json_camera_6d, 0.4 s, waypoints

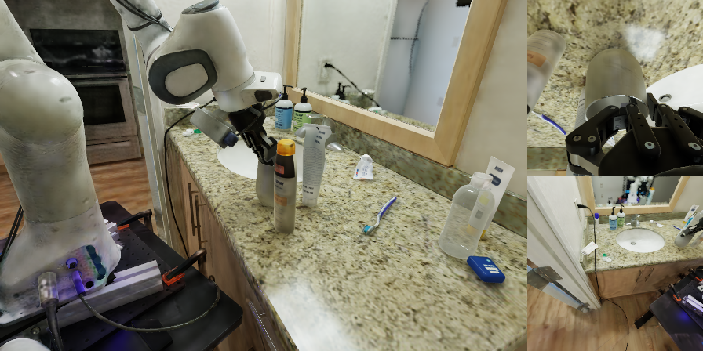R 5 -34 704, 30 69 65, -55 -43 72, 21. Camera 374, 2 -90 -44
{"arm": {"position": [0.005, -0.034, 0.704], "rotation": [-0.777, 0.577, -0.252, -0.551, -0.430, 0.716], "gripper": 0.021}}

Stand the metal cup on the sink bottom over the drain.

{"arm": {"position": [0.008, -0.038, 0.708], "rotation": [-0.786, 0.569, -0.243, -0.544, -0.448, 0.710], "gripper": 0.001}}
